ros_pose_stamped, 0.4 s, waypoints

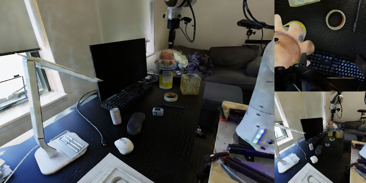R 488 -290 343, 2 2 -100, -24 97 1, 87. Camera 165 633 482, 50 -76 -43, -85 -53 -4
pose: {position: {x: 0.4881, y: -0.2897, z: 0.3431}, orientation: {x: -0.120, y: 0.993, z: 0.008, w: 0.012}}
gripper: {position: 0.0874}

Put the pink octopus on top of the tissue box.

pose: {position: {x: 0.5527, y: -0.3966, z: 0.3913}, orientation: {x: -0.126, y: 0.992, z: 0.002, w: 0.000}}
gripper: {position: 0.0878}
